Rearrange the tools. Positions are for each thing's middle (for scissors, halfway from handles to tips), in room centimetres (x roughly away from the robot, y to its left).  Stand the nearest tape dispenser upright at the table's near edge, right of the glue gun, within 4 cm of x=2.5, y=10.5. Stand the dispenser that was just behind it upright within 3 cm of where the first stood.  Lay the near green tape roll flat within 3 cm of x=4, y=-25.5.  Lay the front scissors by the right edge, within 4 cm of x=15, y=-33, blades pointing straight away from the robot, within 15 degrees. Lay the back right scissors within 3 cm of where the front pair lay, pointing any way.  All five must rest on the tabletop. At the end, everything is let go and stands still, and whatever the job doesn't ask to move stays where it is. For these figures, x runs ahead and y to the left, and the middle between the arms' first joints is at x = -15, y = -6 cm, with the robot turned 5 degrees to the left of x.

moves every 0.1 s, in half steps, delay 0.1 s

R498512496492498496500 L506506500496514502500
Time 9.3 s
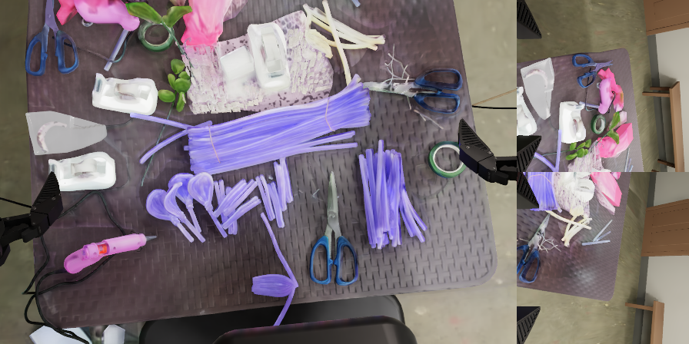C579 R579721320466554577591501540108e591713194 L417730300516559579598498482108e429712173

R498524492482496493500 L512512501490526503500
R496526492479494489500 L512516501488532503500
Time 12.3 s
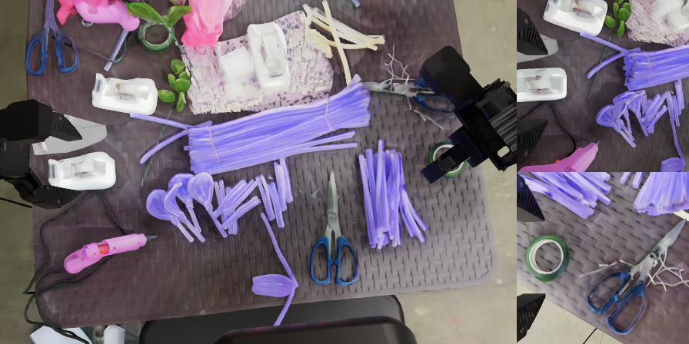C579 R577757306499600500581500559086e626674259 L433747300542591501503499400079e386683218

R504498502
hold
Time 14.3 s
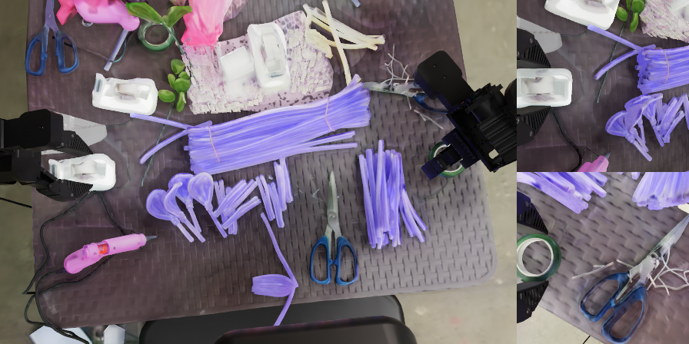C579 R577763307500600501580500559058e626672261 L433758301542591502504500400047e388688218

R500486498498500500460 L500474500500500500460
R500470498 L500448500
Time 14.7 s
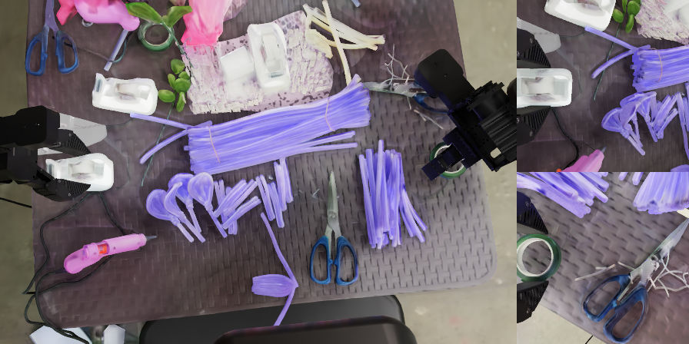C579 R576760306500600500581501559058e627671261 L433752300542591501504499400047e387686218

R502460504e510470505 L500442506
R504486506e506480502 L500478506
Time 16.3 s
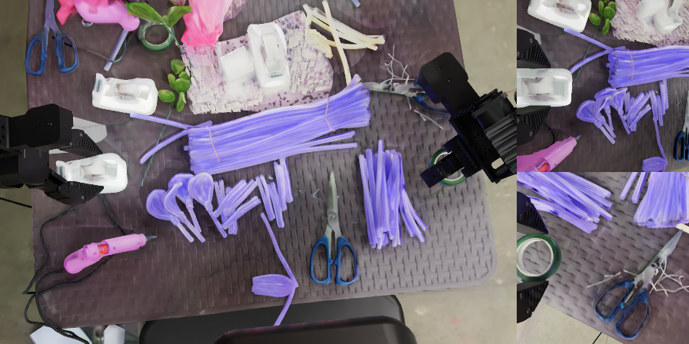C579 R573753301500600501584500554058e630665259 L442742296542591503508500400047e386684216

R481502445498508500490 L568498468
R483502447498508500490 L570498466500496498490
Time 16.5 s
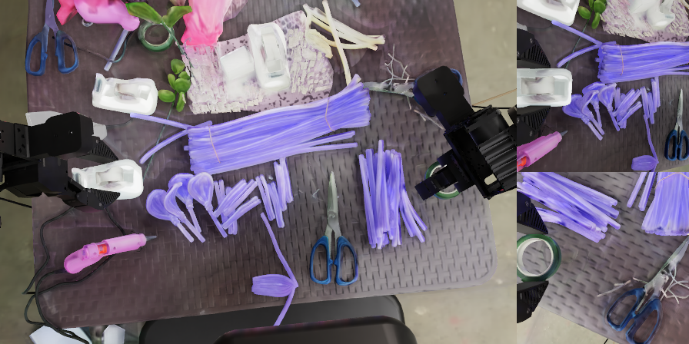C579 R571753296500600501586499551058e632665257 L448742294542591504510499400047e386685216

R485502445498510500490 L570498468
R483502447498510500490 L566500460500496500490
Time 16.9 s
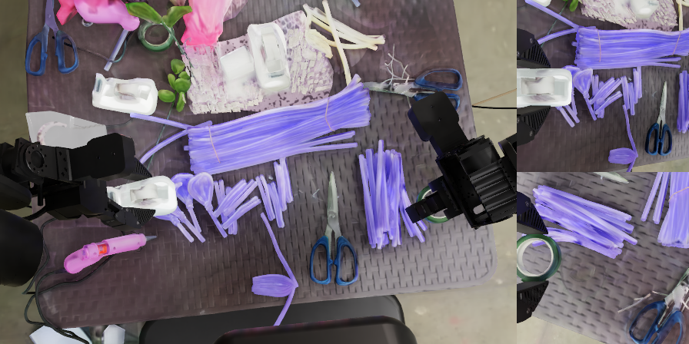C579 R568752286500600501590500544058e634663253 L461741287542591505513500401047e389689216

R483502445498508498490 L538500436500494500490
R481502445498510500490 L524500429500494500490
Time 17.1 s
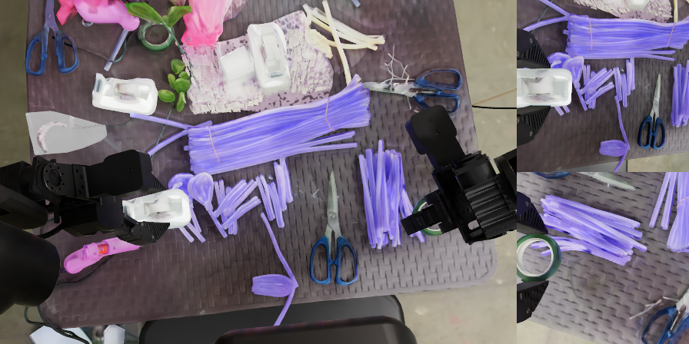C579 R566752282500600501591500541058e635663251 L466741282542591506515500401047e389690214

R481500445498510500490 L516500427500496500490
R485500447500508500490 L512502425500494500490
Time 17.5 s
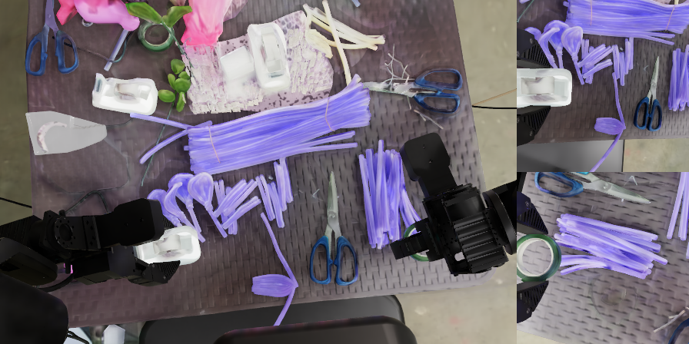C579 R562752272500600501594500534058e636663248 L469741268541591509520500402047e388689204

R483516447498508500490 L510530434498496500490
R490528459498506498490 L507544454
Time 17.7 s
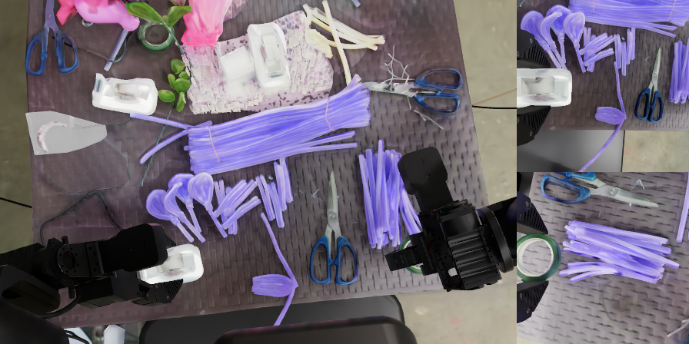C579 R560753267500600501595500531058e637664247 L470742261541591510522501402047e388688198

R492532471 L505548474
R495530482 L501546488
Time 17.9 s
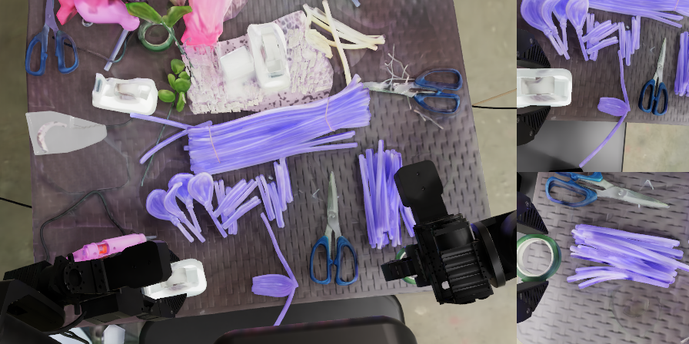C579 R559756264500600501596500529058e636666247 L470748258541591510522500403047e389687193

R499520488 L503528490
R498516494 L502522496
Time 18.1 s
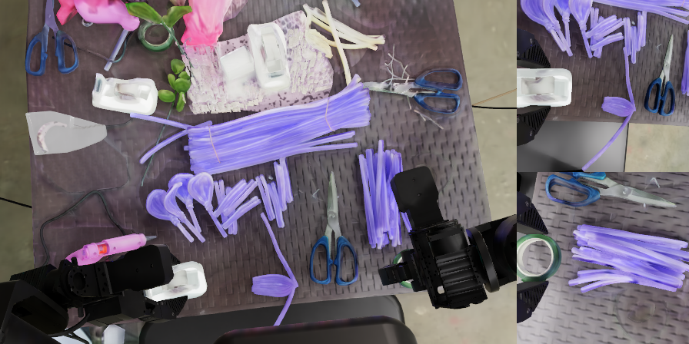C579 R559758263500600501596499529058e636667247 L470750257541591509522499403047e389687192

R500518498 L502524498
R500518498500502500490 L500524498e509506484
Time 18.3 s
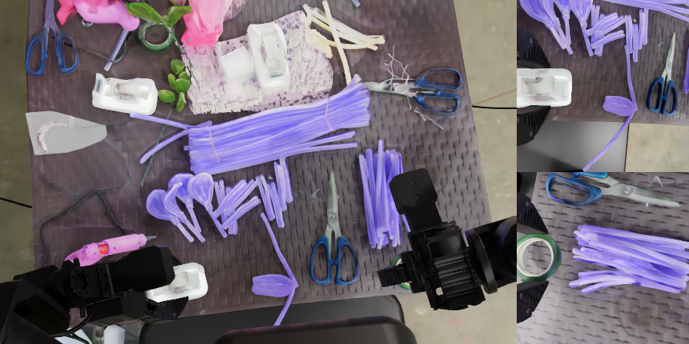C579 R559760263500600501596500529058e636668247 L470753257541591509522500403047e390688191

R500514496 L500520496
R500512496 L502518496
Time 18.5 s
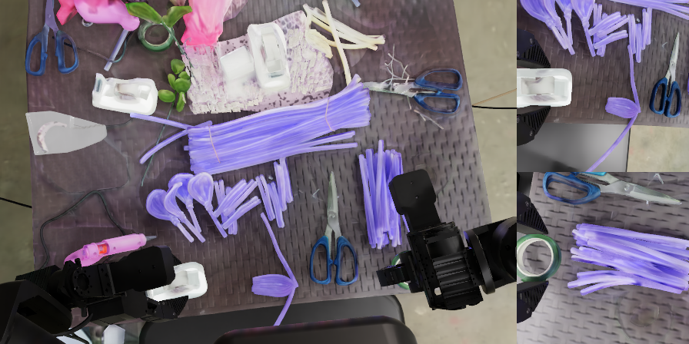C579 R559761262500600501596499528058e635668247 L470754257541591509522500403047e390688190

R500512498 L502516498
R502512498 L502516498
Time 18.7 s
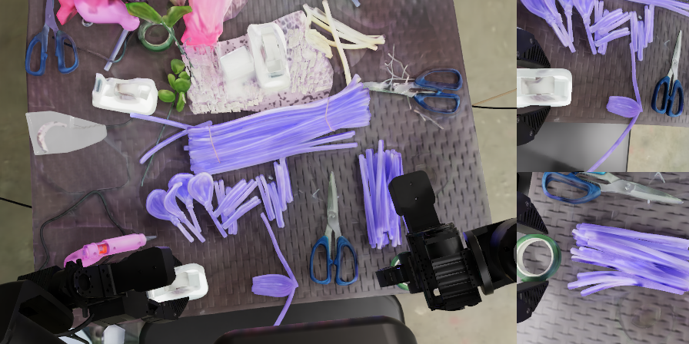C579 R559762262500600501596500528058e635669247 L470756257541591509522499403047e391689190

R500512498 L502514500
R500508498 L502510498
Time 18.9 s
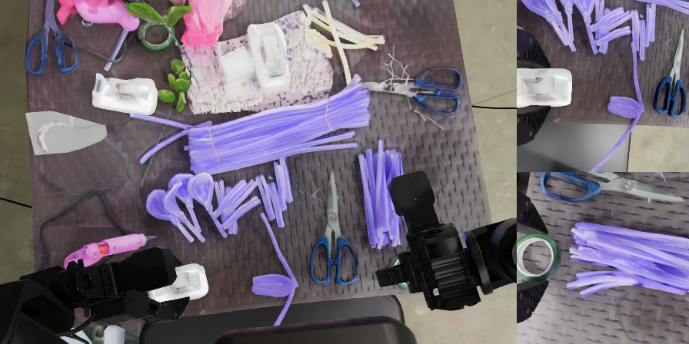C579 R559763262500600501596500528058e635669247 L470757257541591509522499403047e391689190

R500506498500500500518 L502506498502498500519
R500504498500500500518 L502502500502498500519
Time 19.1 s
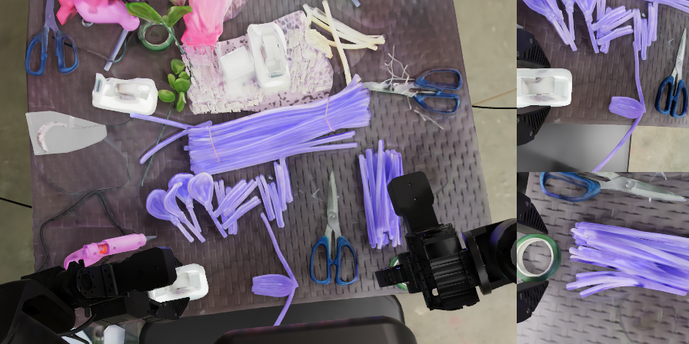C579 R559763262500600501596500528058e635669247 L470758257541591509523499403047e391689189

R502504498498500500516 L502502498500500498518
R502502498498500500508 L500502498500500500508
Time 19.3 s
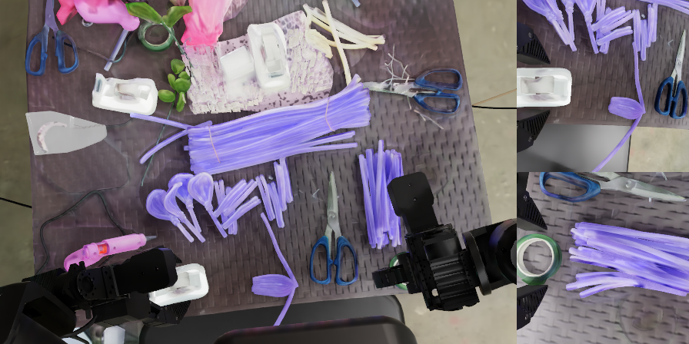C579 R559763262500600501596500528070e635669247 L471758257541591510523500403060e391689189

hold
hold
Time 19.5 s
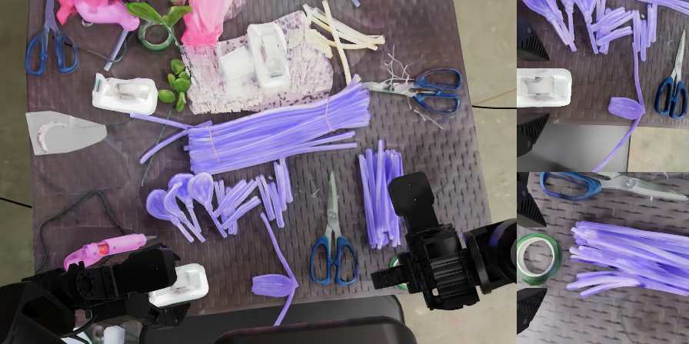C579 R559764262500600500596500528074e635669247 L471758256541591510523500403065e391689189

hold
hold
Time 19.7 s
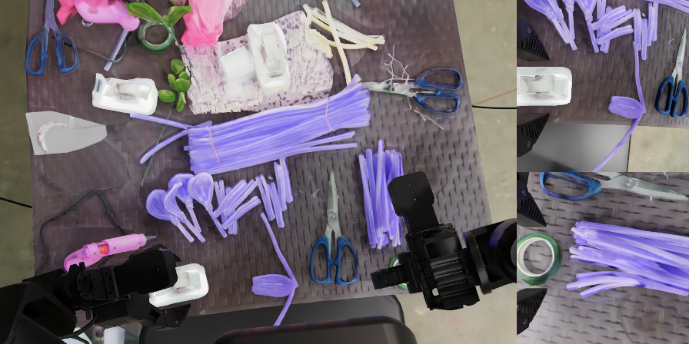C579 R559763262500600500596500528075e635669247 L471758256541591510523500403065e391689189

R500490500 L500470504
R500478500 L498440506
R500478502 L499444510502502498500
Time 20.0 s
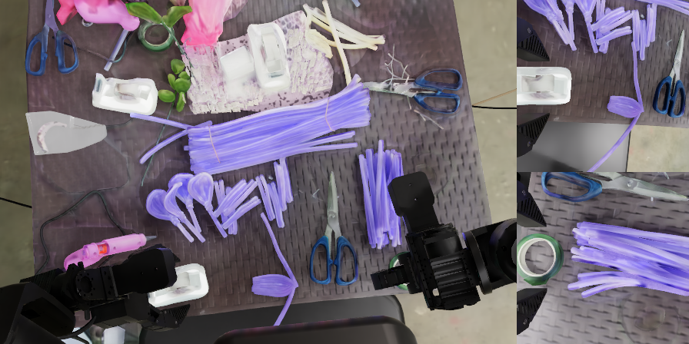C579 R559762262500600500596500528075e635669247 L471755256541591509523499403065e391689189

R496474504 L492458530502506500500
R492470504502502500500 L485464545500508500500
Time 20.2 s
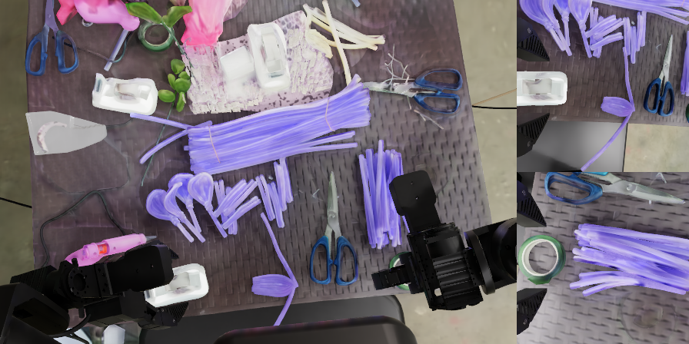C579 R559760262500600500596500528075e636668247 L471749257542590509522499402065e390688191

R484472505502504500518 L478476565502508502514
R478478505502506500518 L476492571502508500514
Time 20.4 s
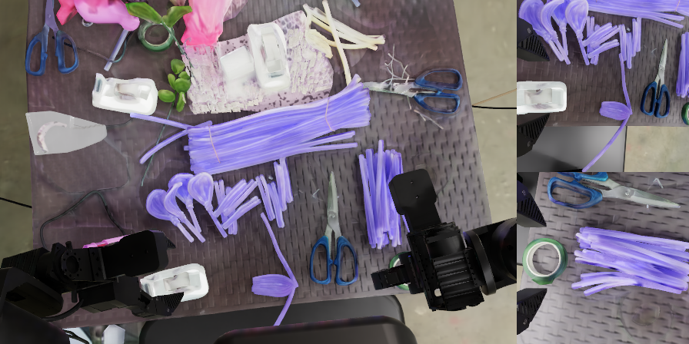C579 R558757262501600500596499527076e635668247 L469746262542590507519499402066e389689196

R470484504500506502515 L476500573500510500511
R468490504500506502506 L476502573500510502500
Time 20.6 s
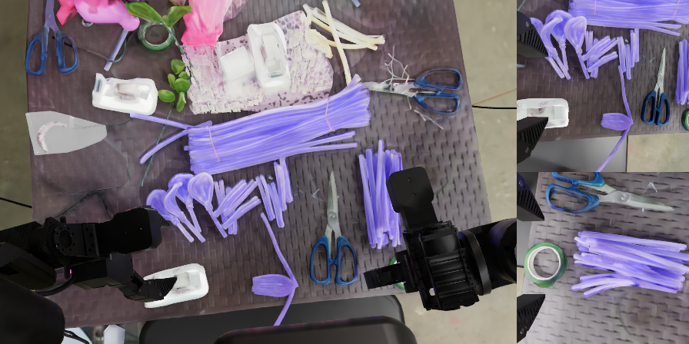C579 R556756262501600500597499525089e635669248 L467746269542590506515499401076e389689202

R470496506502508500500 L478502573502510502500
R470500504500508500500 L478502571500510500500
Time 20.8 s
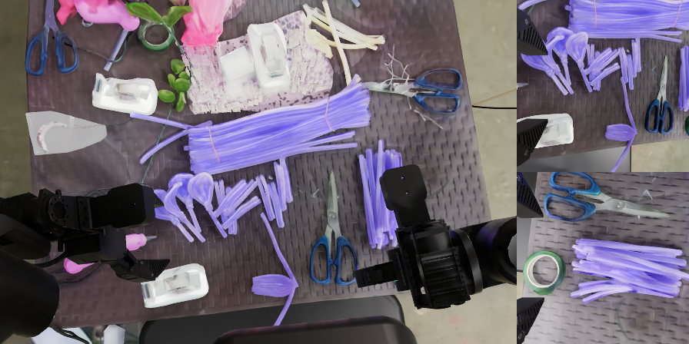C579 R553755263501600501597499523093e633672249 L465746276542591505512500401078e389690207

R468504500500508502500 L476502571500508500500
R470506500500508502500 L476502571500508500500
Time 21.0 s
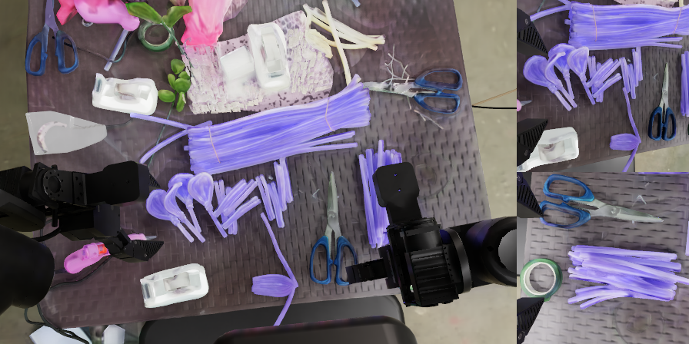C579 R550755263500600501598499520093e631675251 L463746283542591503508499400078e389690212

R470506498498506500500e479520523 L478502571500510500500
R470506500498506500500e476518527 L478502571500510500500
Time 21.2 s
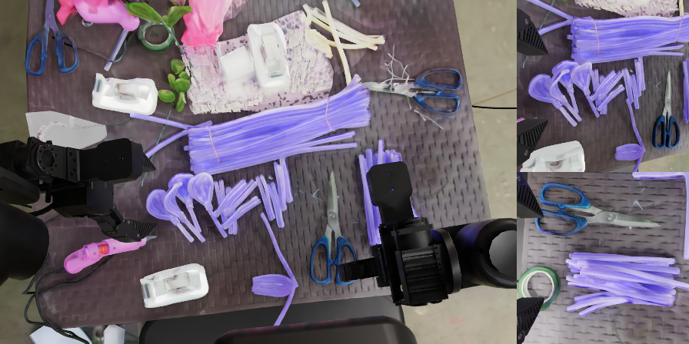C579 R547755263500600501599500517093e629677252 L460746290542591501504499400078e391691217

R470504504500506500500 L478502571500510500500
R472506504500508500500 L478502571500508500500
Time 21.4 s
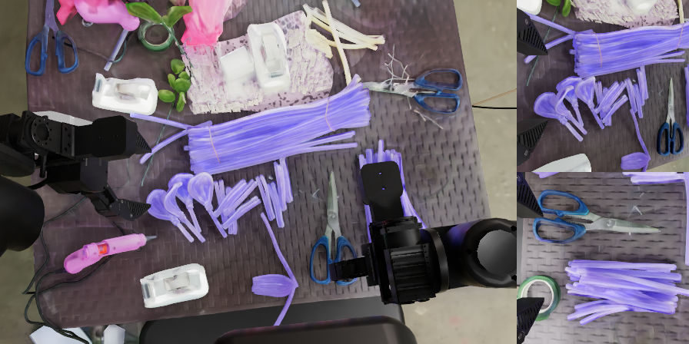C579 R544756263500600500599500515093e626679255 L458746296543590500500499400078e392692223

R470506504500508500500 L478502571500508500500
R470506502500508500500 L478502571500510500500
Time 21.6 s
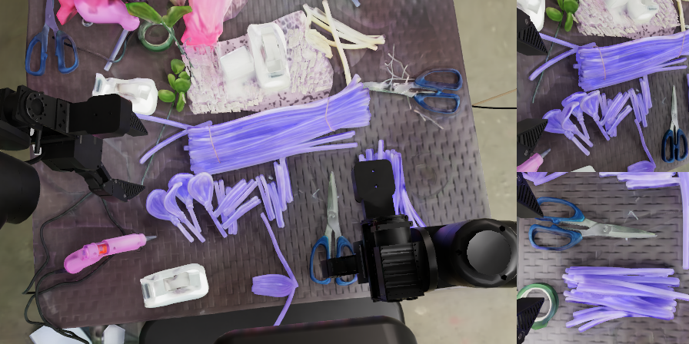C579 R541756264500600500599500512093e624682256 L456747303543590498497500400078e395693228

R470506500500508500500e474510527 L478502571500510502500
R472506500500508500500e474504531 L476502571500508502500e518482563
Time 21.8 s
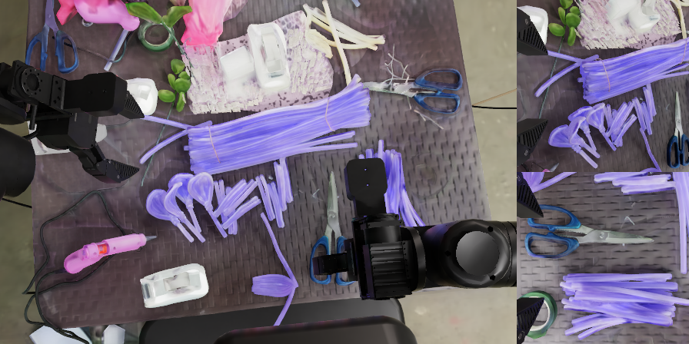C579 R538757264500600500600500509093e621684258 L454747310542590497493500400078e397693234

R474504504 L478502563500508500500e517478559
R478504503500504500500 L479500555500506500500
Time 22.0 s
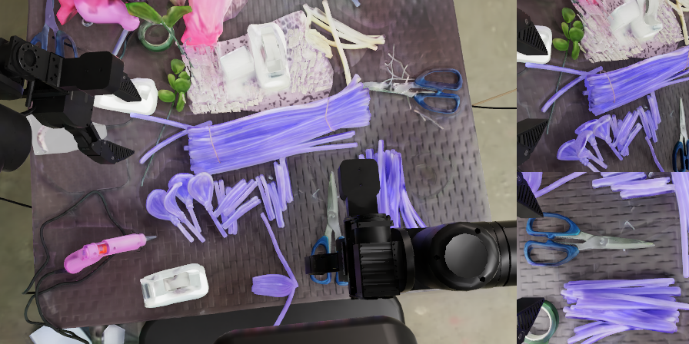C579 R536757264500600500600500507093e619685260 L452747317542591495490500401078e399692240

R482504503 L488500541500506500500
R490502503500504500500e489490521 L493500526
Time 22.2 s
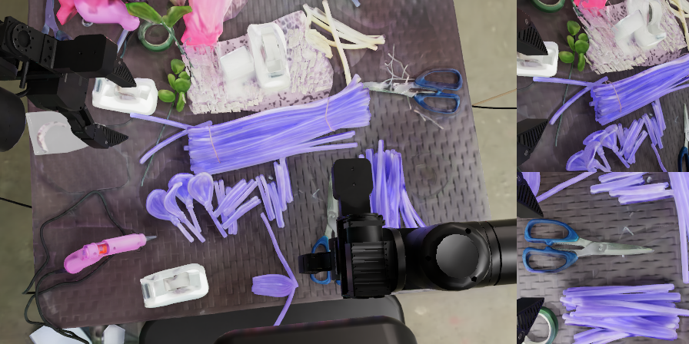C579 R533758264500600500600500506093e617686262 L451747322542591495487500401078e401690244

R492502502e489484525 L493502520498502500500
R492500504 L493502520498504500500e503480524
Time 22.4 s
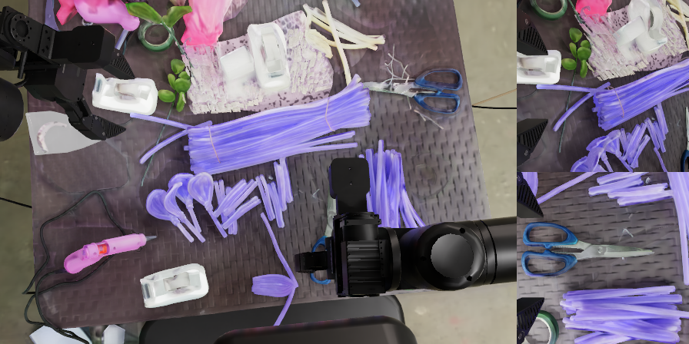C579 R533758264500600500600500504093e616686263 L450747324542591494486500401078e402690247

R490500501500502500500 L493502522e501476524
R492502502 L489500517
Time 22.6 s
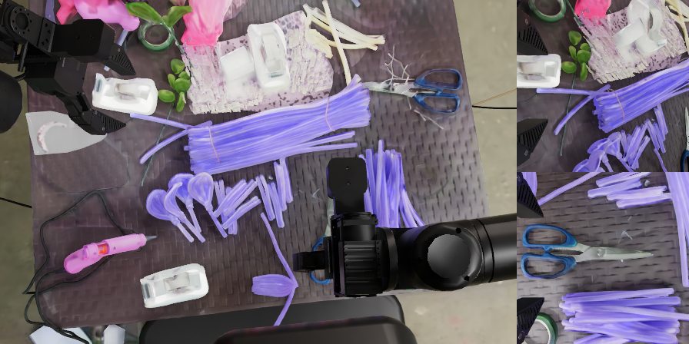C579 R532758265500600500600500504093e615685265 L450747326542590493485500401078e403688249

R494502500e491484524 L493502514500502502500
R494502500e490478527 L497500512
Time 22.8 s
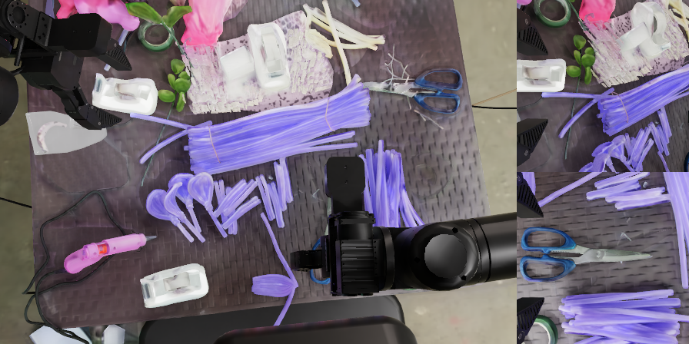C579 R531758265500600500600500503093e614685266 L448747328542591493485500401078e403687251

R496498504502502500500 L497500512
R494498502 L495500512500502500500
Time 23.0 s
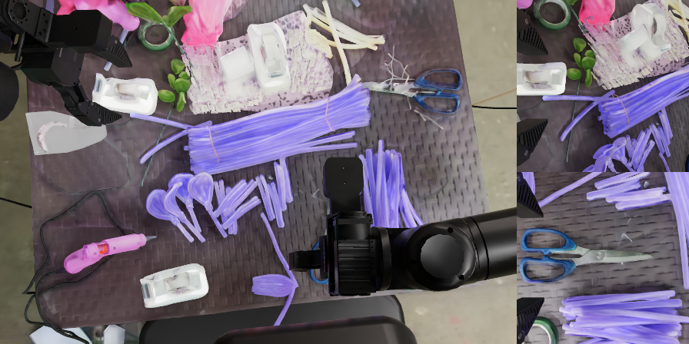C579 R530758265500600500600500502093e613683268 L448747329542591493484500401078e404686252

R496500502 L498502508e501482514
Re493486518 L498502504e497484510
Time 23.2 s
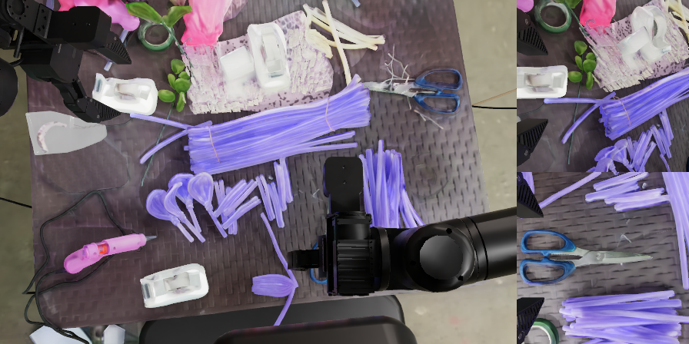C579 R530758265500600500600500502093e613682269 L449747331542590493483500401078e405685254

Re493484518 L494502500
hold
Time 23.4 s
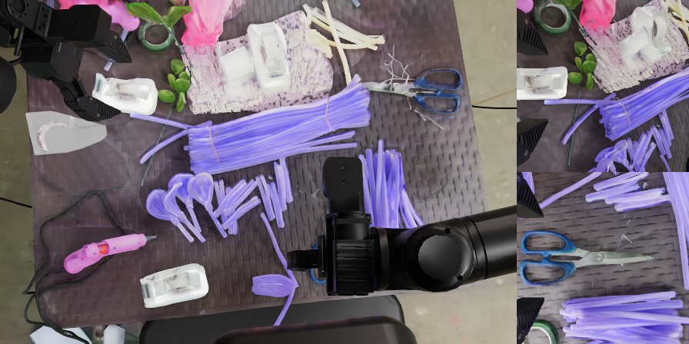C579 R530759265500600500600500501093e612681270 L448747331542591493483500401078e404684254

hold
hold
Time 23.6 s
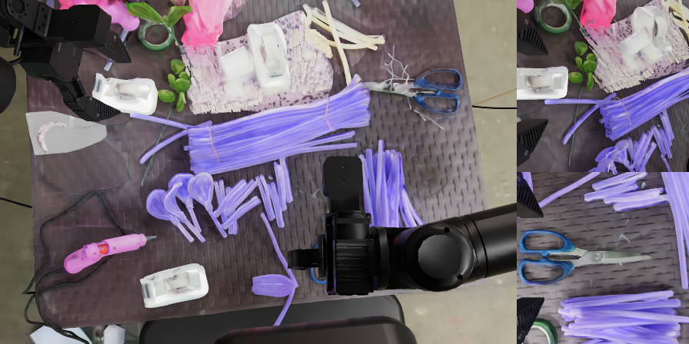C579 R530758265500600500600500501093e612681271 L448747331542591493483500401078e404684254

hold
hold
hold
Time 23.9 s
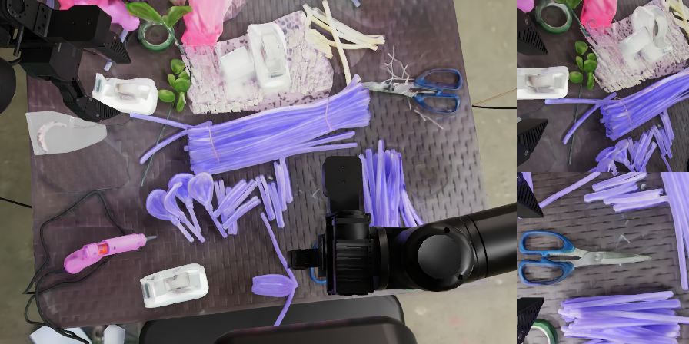C579 R530758265500600500600500502093e612681271 L448747331541591493483500401078e404684254

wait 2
R500508500 L502512504
R500518500 L502526508500498500500
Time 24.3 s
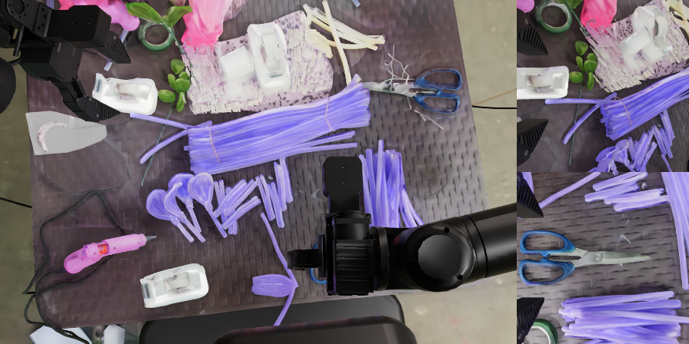C579 R530759265500600500600500502093e612681271 L448748331542591493483500401078e404684254

R502528502 L504542508
R502532500e491494512 L502548506498498500500
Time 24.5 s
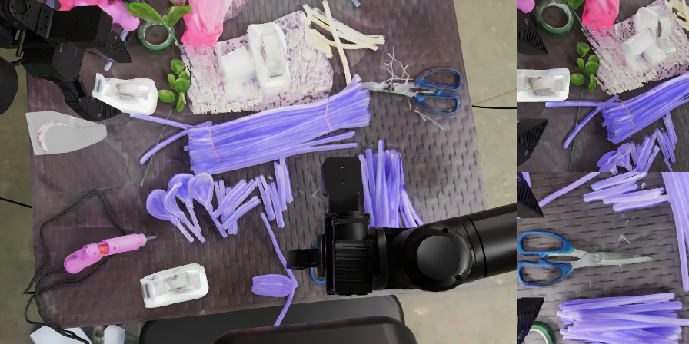C579 R529760265499600501600501501093e612681271 L448751332542591494484501401078e406685255

R504528498e489490515 L502544500
R506518504 L500534498
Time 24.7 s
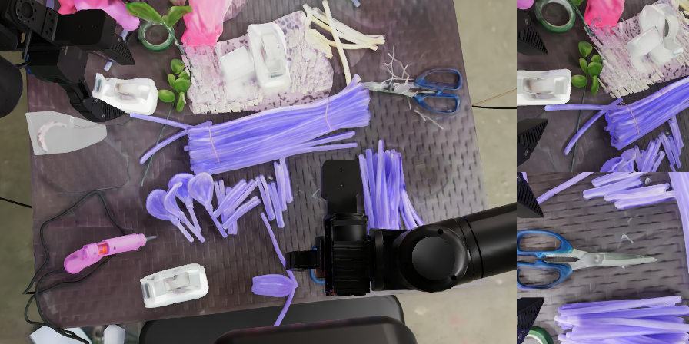C579 R529764265499600500600501502093e611681272 L448756333542591493484500401078e408686256

R504510502500500498460 L500518498500500500460
R502506502500500498460 L500508498500500500460
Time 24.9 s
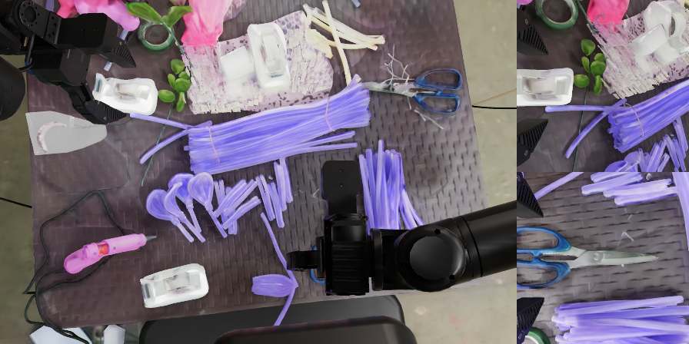C579 R530765265500600500600500502088e611680272 L448758332542591493484500401072e408687256

R500502502502500500460 L500502500500500500460
R502502502500500500460e495490510 L500502500500500500460
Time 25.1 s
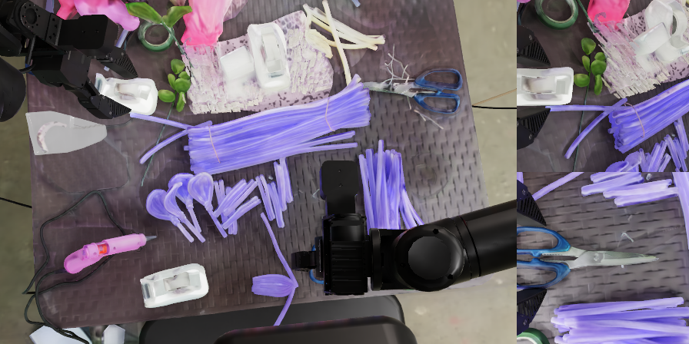C579 R529765265500600500600500502076e610680273 L448758332542591493484500401049e408687256

R502502502500500498460e495490510 L500502500500500500460
R504502502500500498460 L500502500500500500460
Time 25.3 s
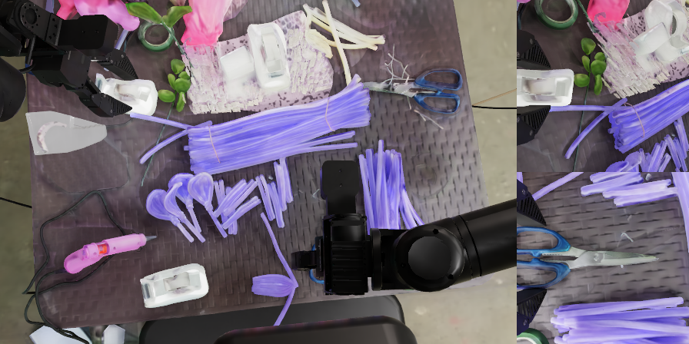C579 R529765265500600500600500502076e610680273 L448758332542591493484500401046e408687256

R502486500 L500486500500498500460
R502470500 L500470500
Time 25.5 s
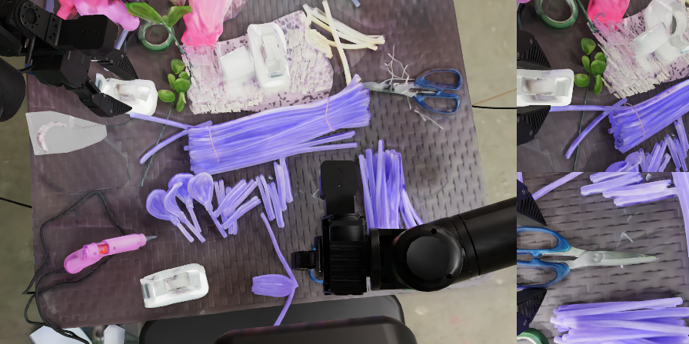C579 R530765265500600500600500502076e610679273 L448758332542591493485500401046e408687256

R498450500 L500448500
R496440504 L502436504e478472501
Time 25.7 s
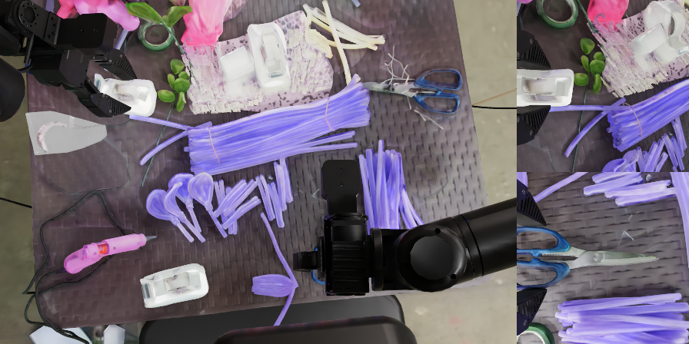C579 R530760264501600500600499502076e611678274 L448754332542591493485499401046e406686255

R496460504e497470520 L502454506e486476503
R496484504e495478516 L500482504
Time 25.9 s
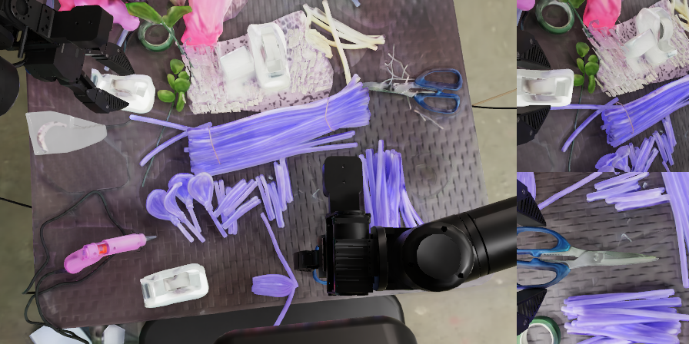C579 R530756265500600500600500501076e611676275 L448749333542591494485500401046e405684255

R500496502
R498498500
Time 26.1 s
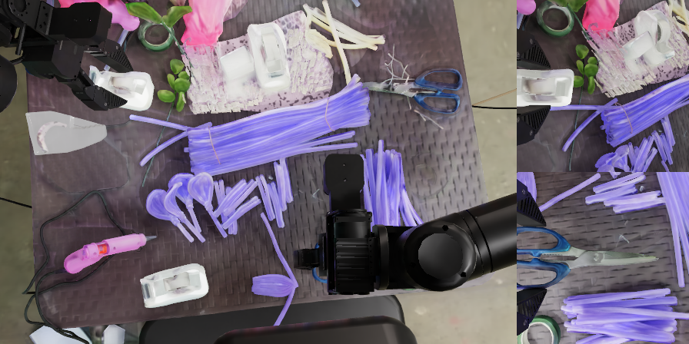C579 R530756265500600500600500501076e611675276 L448749332542591494485500401046e405683255

hold
R520484503 L493496484500496500490
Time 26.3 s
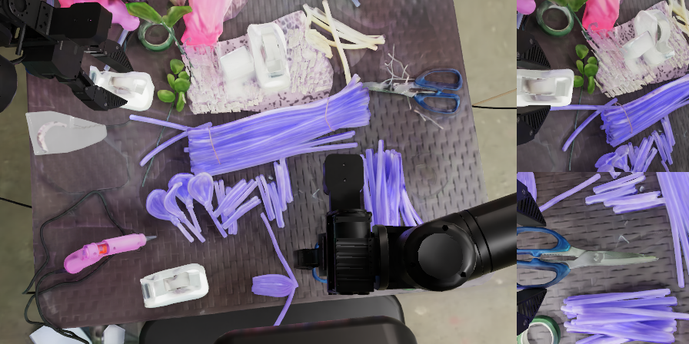C579 R530756265500600500600500501076e611674275 L448749332542591494485500401046e404683255

R542468508500498500490 L484496469500492500490
R561476516 L478498459500492500490
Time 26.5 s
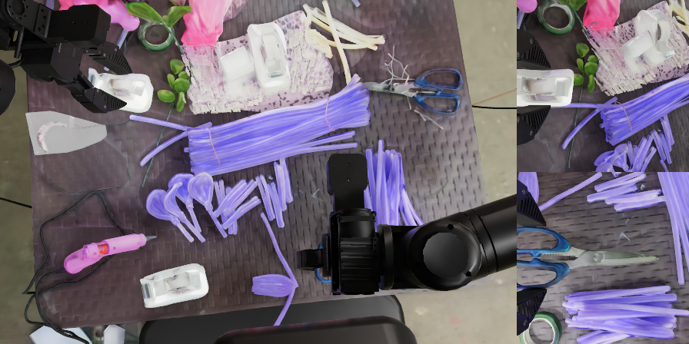C579 R533754265500600500600500502076e613672274 L447748330542591494487500401046e402683253

R567488520502498500490 L482498459500492500490
R573498516502498500490e565448450 L482498459500490500490
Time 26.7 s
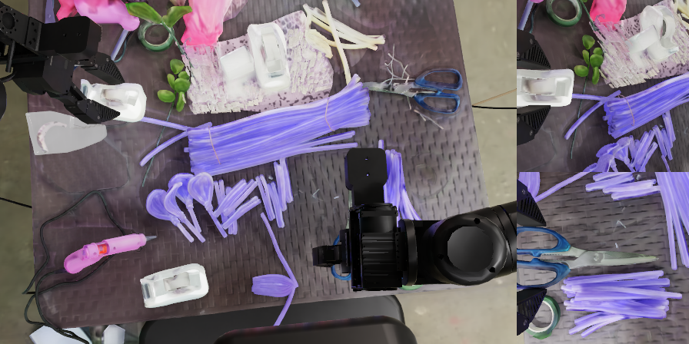C579 R538752267500600500600500503076e620668271 L445748326542591496490500400046e398683248

R573498514500498500490 L482496459500490500490
R575498516500498498490 L480496457500490500490
